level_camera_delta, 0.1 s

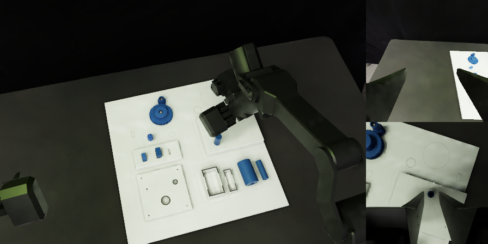R 121 704 374, -18 94 29, 84 0 54, 25. L -294 478 124, -20 64 74, 96 -1 27, 85. Camera 760, 1 90 44, 100 -1 0

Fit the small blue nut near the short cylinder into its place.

R499508500500500500499
